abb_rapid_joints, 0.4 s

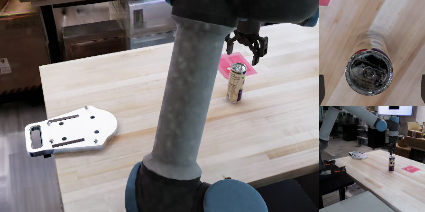R joints -221 -62 92 -120 -90 18, 570 -323 173, 1 0 -100, -87 -50 -1, 85. Camera -341 261 890, 71 -24 -66, -32 -95 1
MoveAbsJ [-221.4,-61.8,91.8,-120.0,-89.7,18.5], vmax, fine, tool0;
g_MoveTo 84.9;

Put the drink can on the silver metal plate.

MoveAbsJ [-221.1,-60.1,93.1,-122.9,-89.7,18.7], vmax, fine, tool0;
